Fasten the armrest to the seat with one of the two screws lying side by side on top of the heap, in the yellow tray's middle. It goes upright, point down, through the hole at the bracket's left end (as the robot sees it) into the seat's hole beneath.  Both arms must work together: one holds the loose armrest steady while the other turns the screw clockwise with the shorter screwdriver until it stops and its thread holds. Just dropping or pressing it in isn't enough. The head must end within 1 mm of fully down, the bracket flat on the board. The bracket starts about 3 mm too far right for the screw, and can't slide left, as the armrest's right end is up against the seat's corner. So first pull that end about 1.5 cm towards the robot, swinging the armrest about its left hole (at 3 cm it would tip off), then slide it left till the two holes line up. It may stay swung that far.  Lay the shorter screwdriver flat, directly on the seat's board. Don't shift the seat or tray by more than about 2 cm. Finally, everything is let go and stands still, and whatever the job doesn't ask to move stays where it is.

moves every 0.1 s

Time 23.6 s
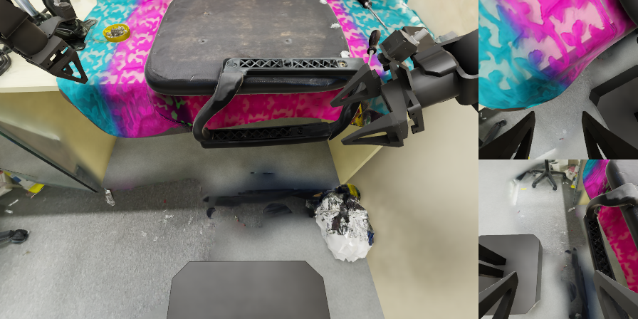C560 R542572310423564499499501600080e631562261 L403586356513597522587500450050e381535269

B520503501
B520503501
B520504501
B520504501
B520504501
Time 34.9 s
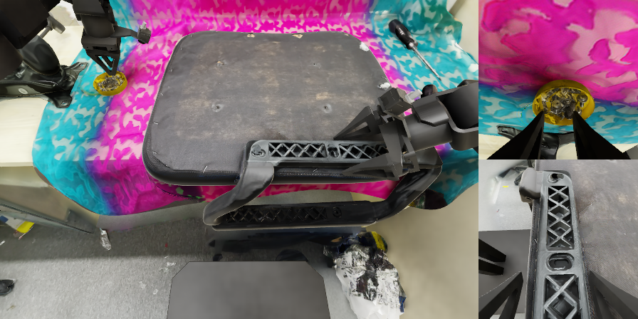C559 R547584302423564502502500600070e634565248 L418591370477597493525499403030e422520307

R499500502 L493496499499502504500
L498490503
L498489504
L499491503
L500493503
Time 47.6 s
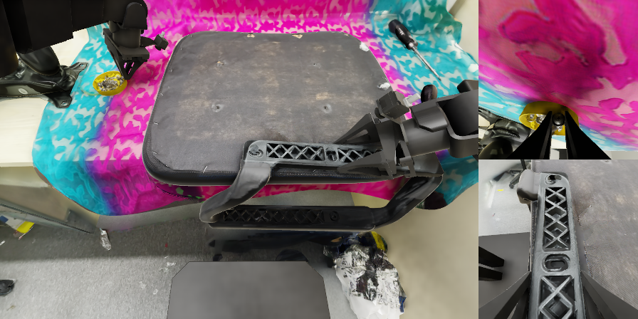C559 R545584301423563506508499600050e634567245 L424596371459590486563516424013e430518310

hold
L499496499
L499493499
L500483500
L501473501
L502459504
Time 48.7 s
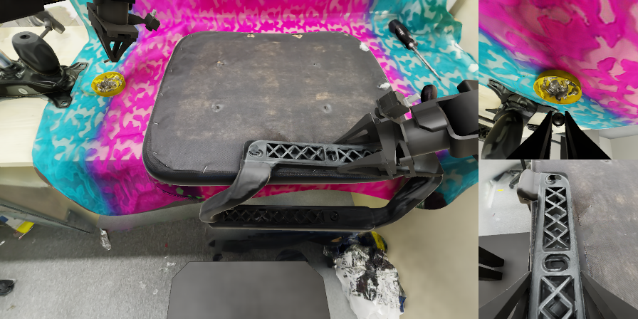C559 R545584301423563506508499600050e634567245 L422582371458589485562517424013e426509308

L503495502
L503495502
L502495502
L501496502
L501497501
L500497501
L500498501
L500498501
L500497501
L501498501
L500498501
L500498501
L501498501
hold
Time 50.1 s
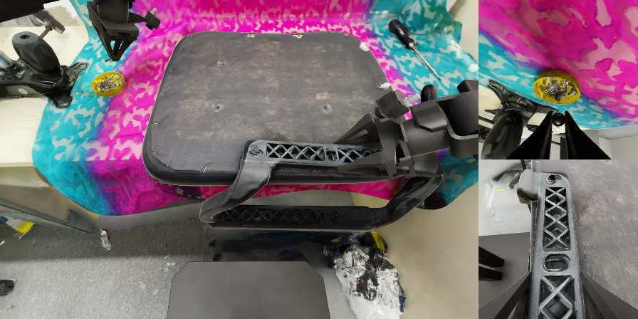C559 R545584301423563506508499600050e634567245 L423582371459590485563516424013e425509308

hold
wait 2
L511496491501504494500
L523492483503508488500
L528488476504512484500
L529490474504513484500e470477480
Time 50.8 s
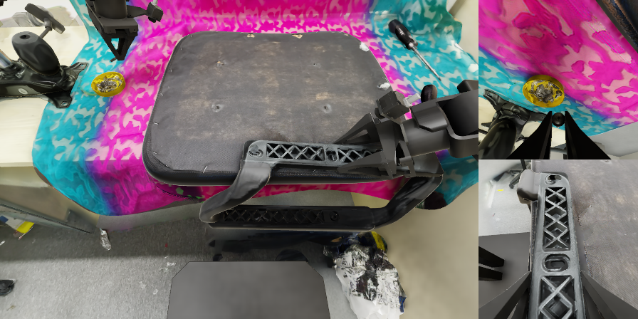C559 R545584301423563506508499600050e634567245 L431578366475597494558510419013e416504302

L531492473503513485500e477481482
L527491473502513488500
L528495473502512486500
L526494472503510485500
L529491474504511485500
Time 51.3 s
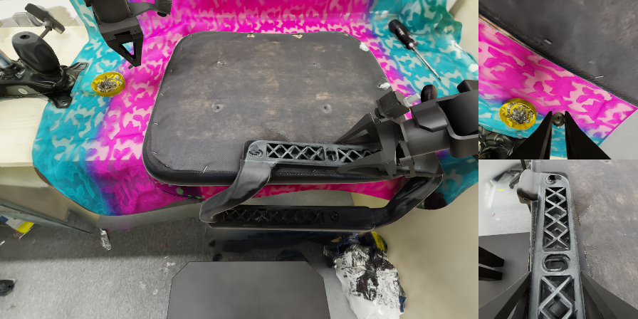C559 R545584301423563506508499600050e634567245 L446574355501600503544503410013e405499294

L529491474504512485500
L529494474504512486500
L527496473504511486500
L527498472503511486500
L527501472502511486500
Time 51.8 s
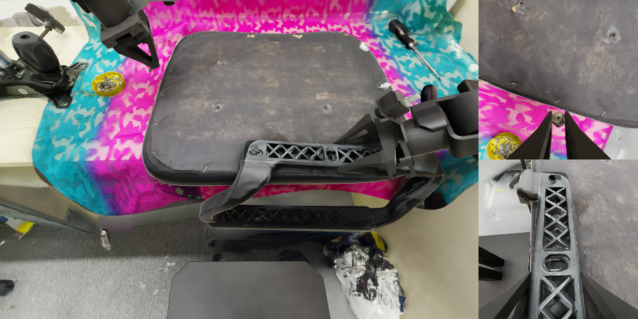C559 R545584301423563506508499600050e634567245 L461568345530595510528502404013e397500287

L529506470500511486500
L528509469498511487500
L518508478498508492500
L518508479498507491500
L523507476498508488500
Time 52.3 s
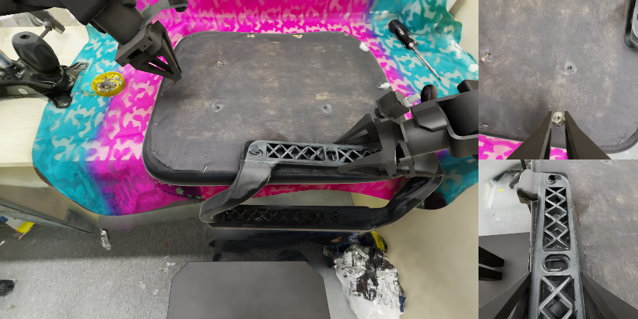C559 R545584301423563506508499600050e634567245 L474568335551586504513498401013e394504286

L517510478497507492500
L518511478498507492500e497520501
L524509476499508488500e497524501
L520510476497507490500
L518512477497507492500
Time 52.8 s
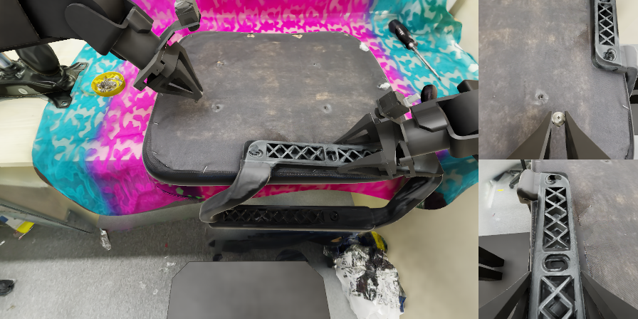C559 R545584301423563506508499600050e634567245 L484570326565576496500495400013e393512287

L524508477499509488500
L520510478498508491500
L522512476497508492500
L529508474499509488500
L524509476498508491500
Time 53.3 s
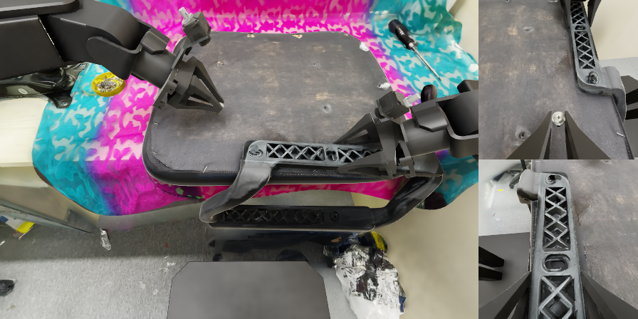C559 R545584301423563506508499600050e634567245 L494571318578562488488496401013e394519288

L522511474497509492500
L522507479499508490500
L523508477498508490500
L514508482498505495500
L511506486498504496500
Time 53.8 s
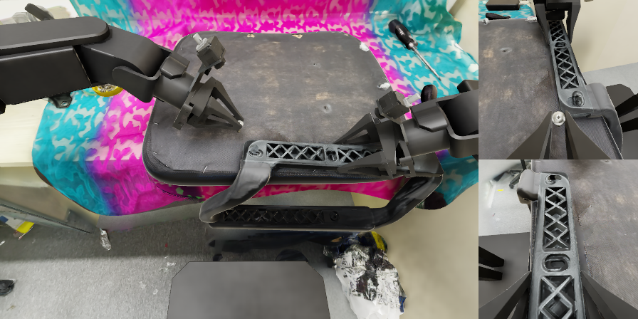C559 R545584301423563506508499600050e634567245 L502573311584551480478498402013e397527291

L511504487499505495500e504517502
L513507485498505496500e506520502
L512508488498503496500
L508506491499503497500
L507505490499503497500
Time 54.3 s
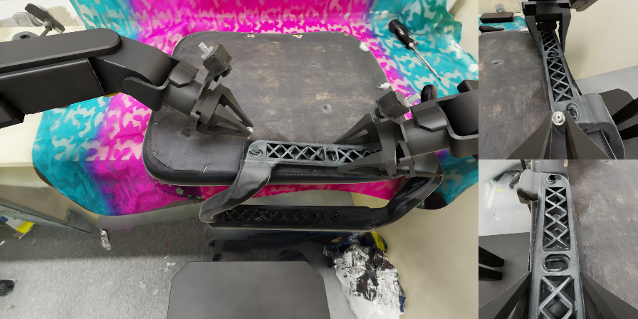C559 R545584301423563506508499600050e634567245 L506573307586545476473500404013e399532291

L508506491499503497500
L509506490498503497500
L507506491498502498500
L504505493
L502506495
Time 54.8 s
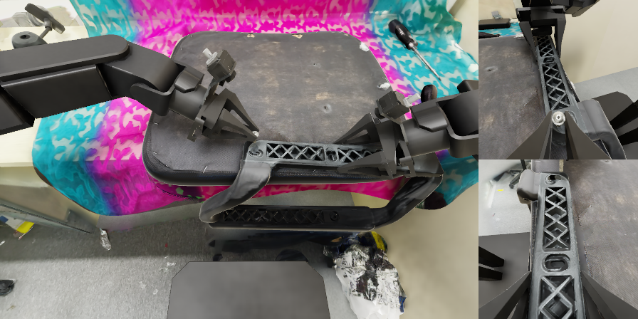C559 R545584301423563506508499600050e634567245 L509574306587542473471500404013e400534292

L502505495
L502505495
L502505495
L502505495
L502503496
L501501498
hold
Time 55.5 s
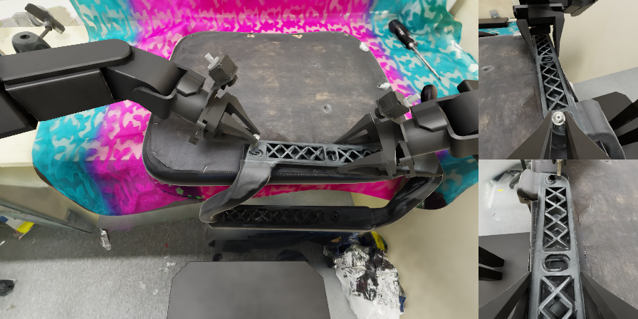C559 R545584301423563506508499600050e634567245 L509575305587541473470499405013e400535292

hold
L500503498500500502500
L499506497499500504500
L499503496499501503500
L500500497
hold
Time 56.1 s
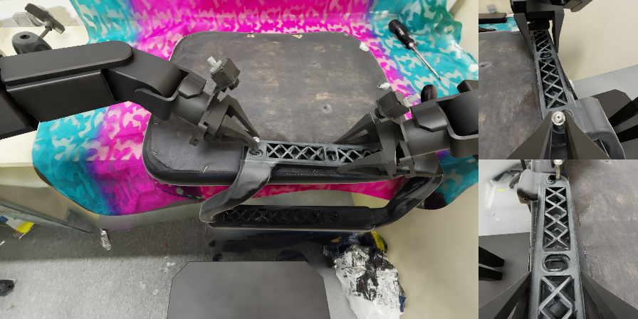C559 R545584301423563506508499600050e634567245 L509576304586544473470498405013e401535292

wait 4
L500498500
L500498501
L500498501
L500498501
L500498501
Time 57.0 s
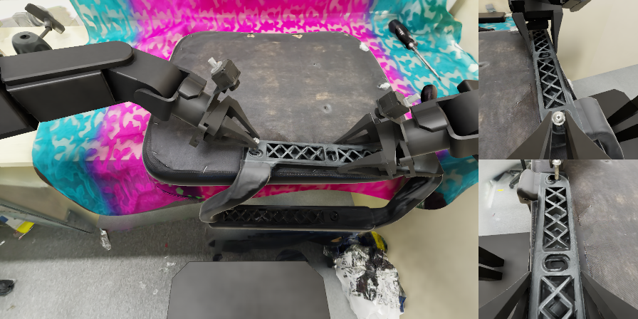C559 R545584301423563506508499600050e634567245 L509576304585544472470498405013e401535292

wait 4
L499501499
L499502499
L499504499
L499505499
L499507499
L499507499
L499507499
L499506499
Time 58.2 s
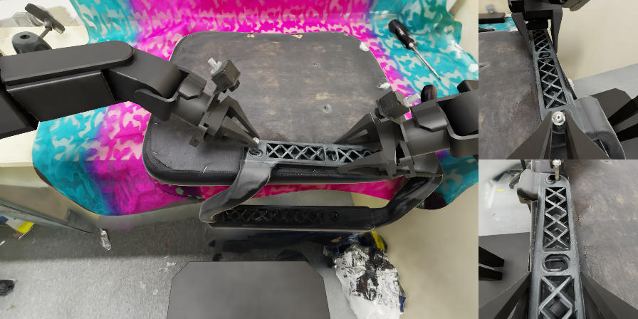C559 R545584301423563506508499600050e634567245 L509577304585544472470499405013e401535292

L499506499
L499506499
L499506499
L499504500
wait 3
L500502500
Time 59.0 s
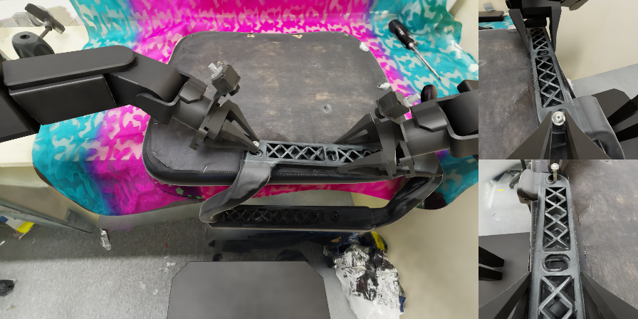C559 R545584301423563506508499600050e634567245 L509578303585544472469498405013e401536292

L500503501
L500504501
L500504502
L500504502
L500504502
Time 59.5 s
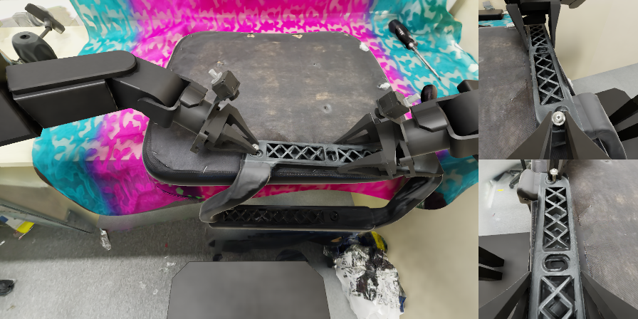C559 R545584301423563506508499600050e634567245 L509580303585544472469498405013e401537292

L500503502
L501501503
L501501503
L501501503
L500501502
L500501502
L500500502
hold
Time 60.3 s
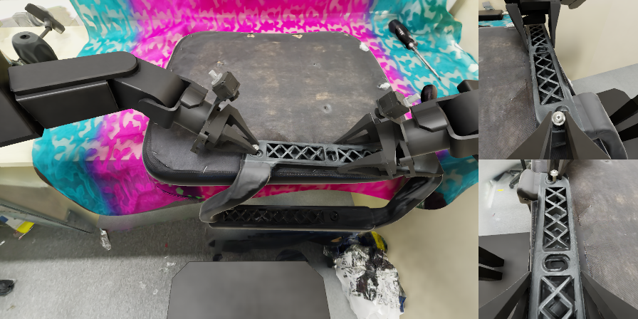C559 R545584301423563506508499600050e634567245 L509580303585543471469498405013e401537292

L500500500
hold
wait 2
L500500500500500500514
L500500500500500500514
L500500501500500500510
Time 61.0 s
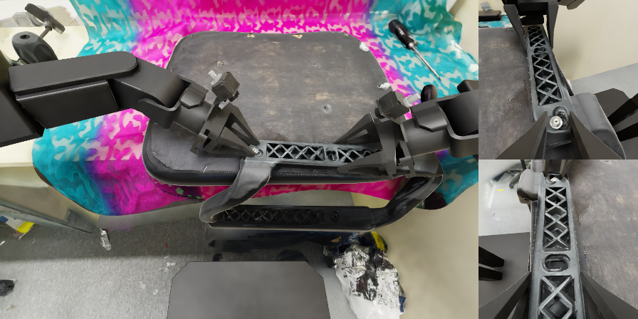C559 R545584301423563506508499600050e634567245 L509580302585543470468498405023e401537292

hold
L500501502
L500501502
L500501502
L500501502
L500486502
L500471502
L500473501
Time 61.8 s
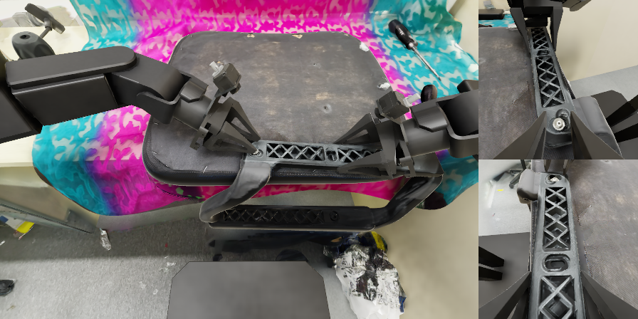C559 R545584301423563506508499600050e634567245 L509576304585544471470496405025e401536292

L500481499503501499500
L499492496
L498494496
L498494496
L498494496
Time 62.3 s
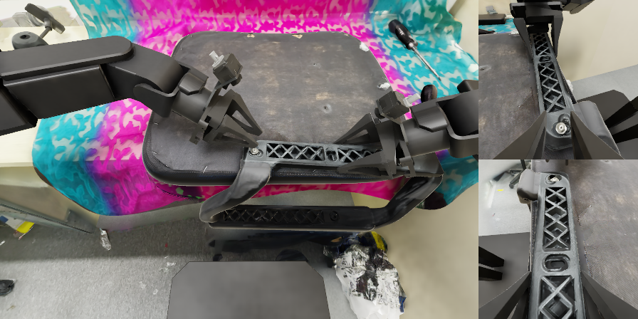C559 R545584301423563506508499600050e634567245 L510574304585544472470498405025e401534293

L498495497
L499496499
L500497501
L500497500
hold
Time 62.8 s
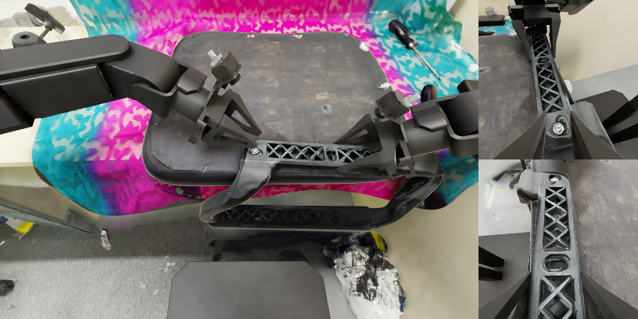C559 R545584301423563506508499600050e634567245 L509574303585544471469498405025e400533292

hold
hold
hold
R500499500500500500525 L495498504499494505500
R500499500500500500525 L490496507499489511500
R500499500500500500522 L486494506500488513500
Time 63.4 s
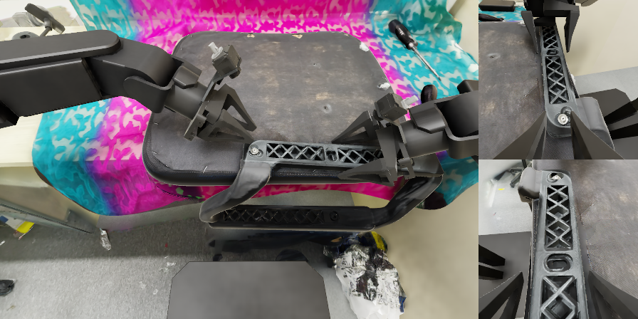C559 R545584300423564506507500600070e634567245 L507573306583552481482493402025e398530291

R500497502501501501506 L489493504499488512500
R500484502 L490494501498489511500
R501473501 L490494502498490511500
R503464502 L489494503499489512500
R507464504502500499500 L490494504499488512500
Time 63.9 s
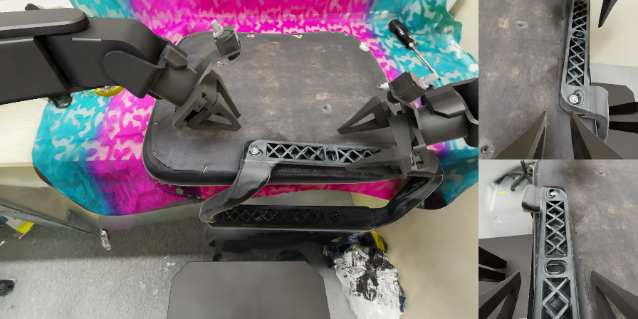C559 R546576301423563506509501600073e636563247 L500571311572570498509488401025e394521288

R516476510500508496500 L491493502498489511500
R525485515499515493500 L491493503498489512500
R531490517498517493500 L491493504498489512500
R532490517498517494500 L493492503499490511500e504492504
R520494509498510496500 L498495500500495507500e504498503
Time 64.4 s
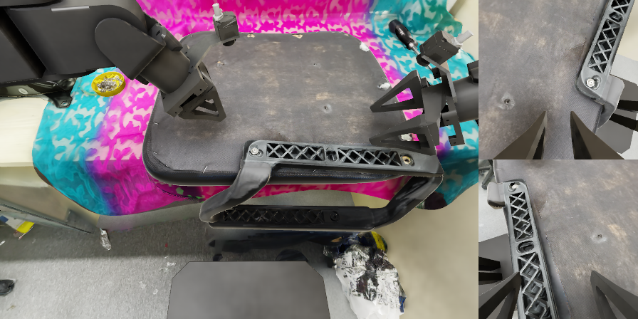C559 R558571310434572522534502594073e641553244 L493569314553584509534489407025e394515288

R520494509499510496500 L502494498499495506500
R525493515498515495500 L500493502498491509500
R521494511499510496500 L504492501500496506500
R522494512499510496500 L504492500500495506500
R528495518498515495500e506482496 L500494502498490510500
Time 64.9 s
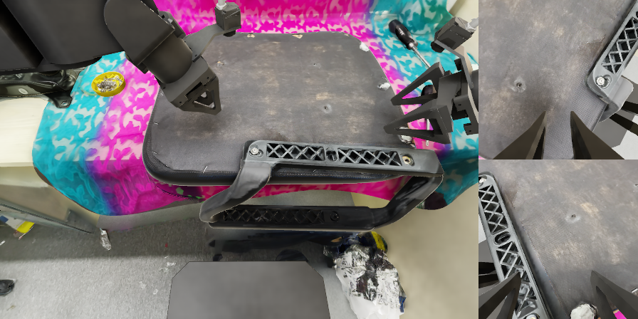C559 R567570315444577530552504585073e643549242 L490567316538591514551492415025e397511291

R523494514500511495500e507481497 L505492500500496506500
R526496515499512494500 L506493499500496507500
R528499518498516494500 L500495501498490511500
R521498513499511496500 L506494500499496507500
R519496512499511498500 L511483501498496505506
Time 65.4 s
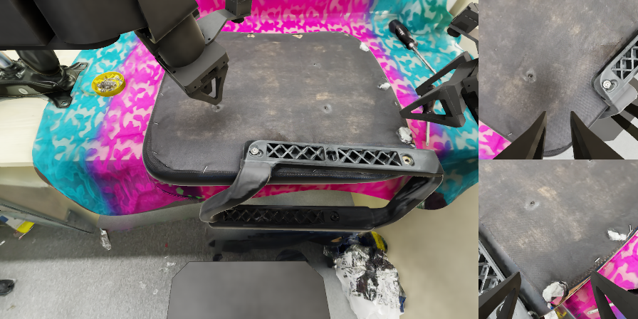C559 R578570321458582538569502572073e645544241 L490564317523596515563497423026e405504296

R523498514497516498500e503487501 L507475505495490508506
R523498514497516498496e503486502 L520464509499492506510
R521498511497514497500 L528464508499493503508
R517499511498513498500 L529467505497494502505e535463508
R509498507499507500500 L520479506499497500500e524467501
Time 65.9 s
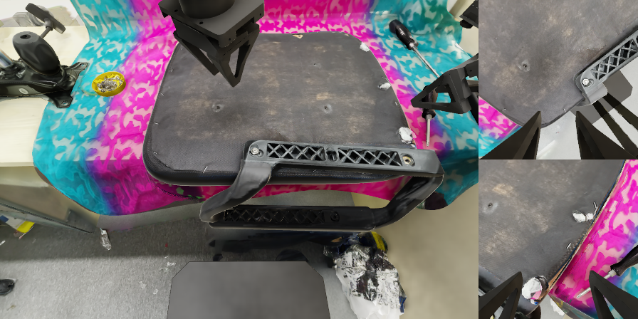C559 R587571326471586542585503553070e646541242 L498550316512599509573497431037e418492300

R508498507499507500500e501491503 L518475511503496502507
R512499509498511500500e501491505 L518478505497493503507
R515499510498513499500 L529472504497494503500
R512498507499508499500 L522478504499497501500e527473498
R509499507499507500494 L521476505500496500507e524472495
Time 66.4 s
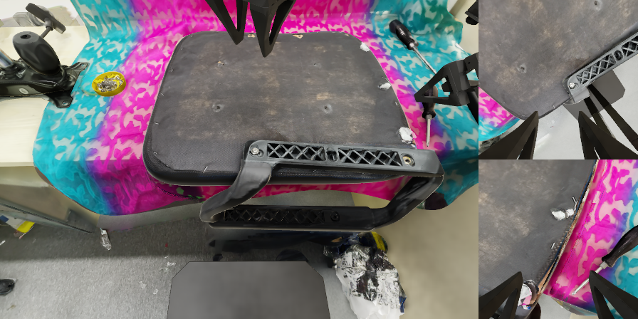C559 R592572329478588543592504539069e645540244 L506540316507600506578498438044e430479300

R512500509498511500494e500493506 L519472507499493503507
R514500512498513500500e500492509 L529469505497493503505
R509499507499507500500 L523480503499497501500
R510499507499508499500 L521479505500496500507
R513501508497511499500 L521475503497493501507
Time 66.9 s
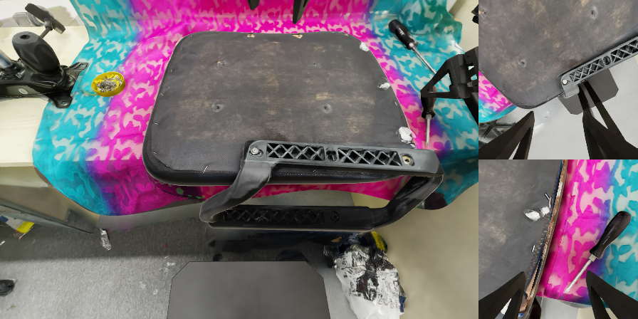C559 R598573332487590542598504521064e645538246 L512530317500600501584500446053e440470298

R513500511498512500500 L530466504498493502500
R505500509500507501500e499493508 L524477502
R508502510498510501495e499491511 L512490504
R517503510495516499495 L503498503e502496498
R524502515497519499494 L503499503e502496498
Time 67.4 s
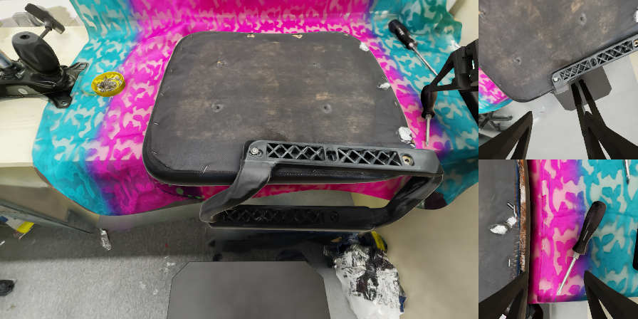C559 R606575336498592539600503498058e644537251 L519523317499600499586501449055e449465296

R517505516497518501500 L502496505
R508504511498510501500e496494515 L501498503
R507501511498509500500e497489514
R513500508497512499500
R516500511498513499500
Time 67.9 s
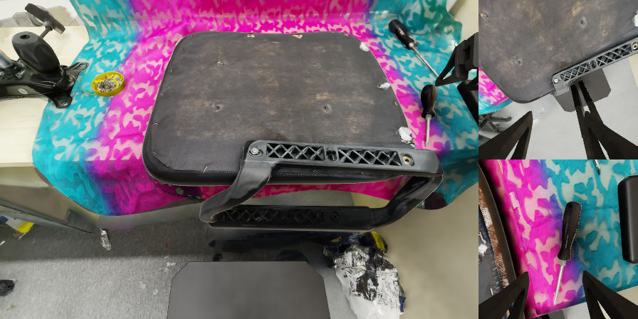C559 R612577340507594534597501475056e642535257 L520523318499600500586501450055e449464296

R506501508499507500500
R501501508499504501494e498489511
R504500507499506500494e498485510
R509498506499507499500
R509499506499507500500
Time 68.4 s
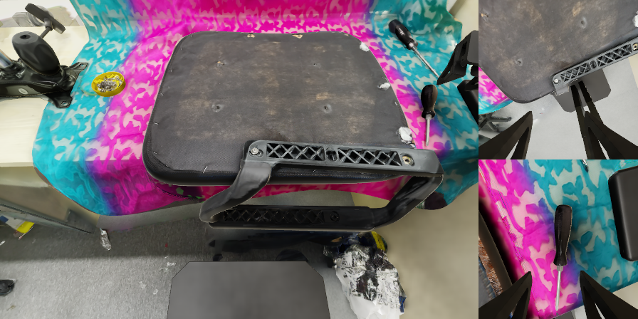C559 R615579342511595530594501465050e641532261 L520523318499600500586501450055e449464295

R508500506499506500500
R506498508500506500500e497489510
R502498507500504500500e498487509
R501497504
R501498502
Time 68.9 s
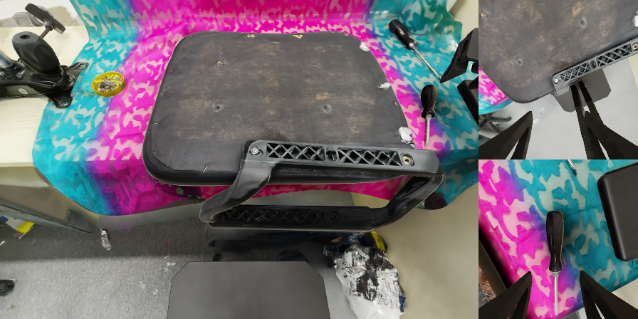C559 R617579344513595528591499459050e641530263 L520523318499600500586501450055e449464295

hold
R500498501
R500498501
R500498502
R500498501
hold
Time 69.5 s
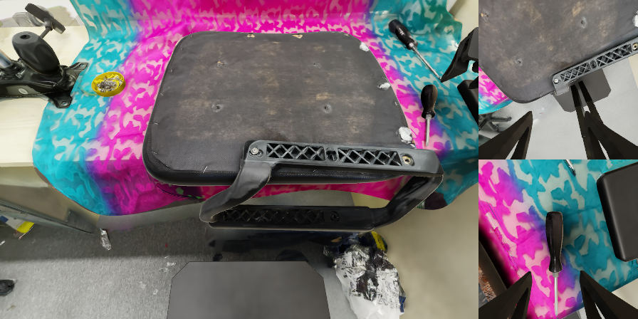C559 R617579344513595528591500458050e640530263 L520523318499600500586501450055e449464295

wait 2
R500514500
R500529499500501500500
R500538495
R498527496
R499517500
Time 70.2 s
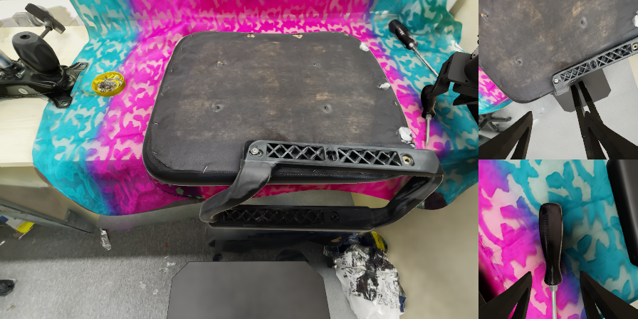C559 R618589344514595528590499457050e640534263 L520523318499600500586501450055e449464295

R500515501
R499519499
R498514498
R499509500
R498508500
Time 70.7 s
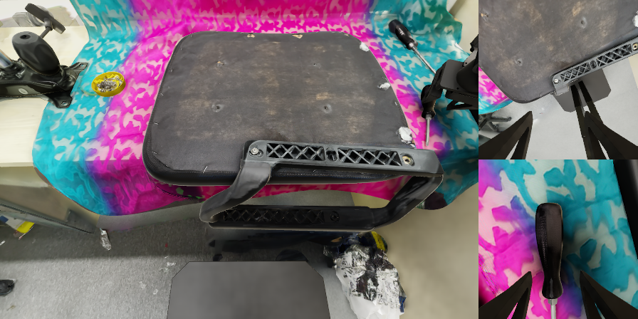C559 R618594344514595528590499457050e639536263 L520523318499600500586501450055e449464295

R498512499
R497512499
R498510500
R499509499
R499508499
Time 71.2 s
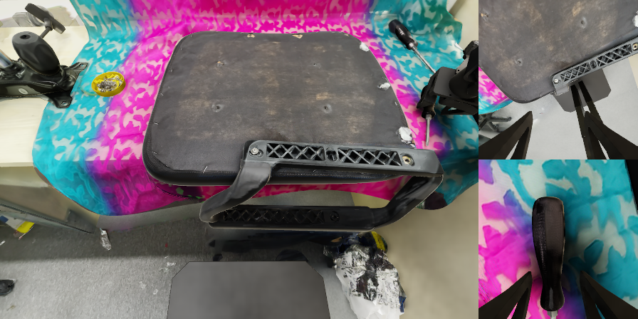C559 R618598344514595528590499457050e639538264 L520523318499600500586501450055e449464295

R499505499
R498503500
R497502500
R498502500
R498502499
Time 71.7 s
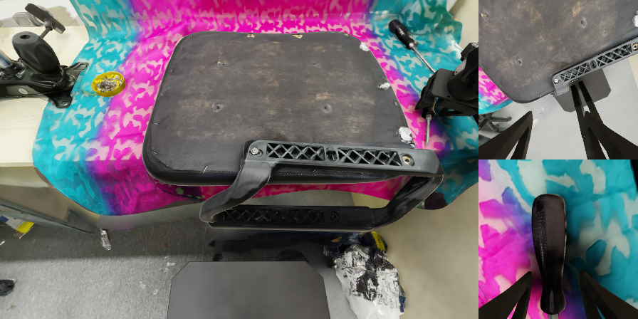C559 R618599344514595528590499457050e639539264 L520523318499600500586501450055e449464295

hold
hold
hold
hold
R499500501500501500480
R499500501500501500480
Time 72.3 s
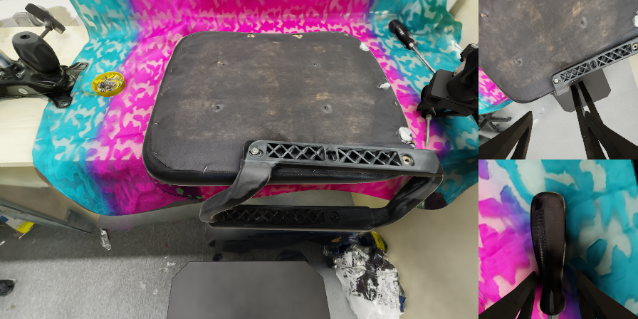C559 R617600344514595528590500457035e639539264 L520523318499600500586501450055e449464295

R498499501500500500460
R501499500500500500471
R502499500500500500478
R502499499500501500478
R502499499500501500478
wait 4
R500494500
R500488500
R501467501
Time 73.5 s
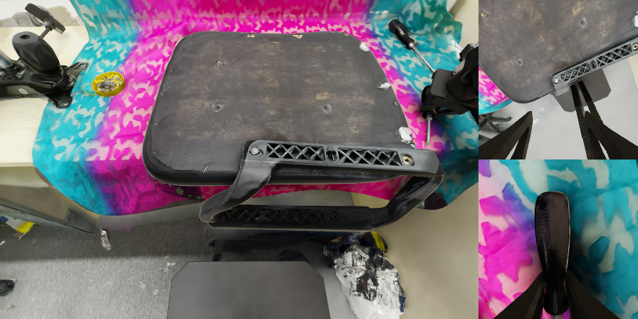C559 R617598343512596525590500456023e639538264 L520523318499600500586501450055e449464295

R502447502
R500434504504499497490
R494436501504499498490
R485454499507492499490
R483467498511487498490
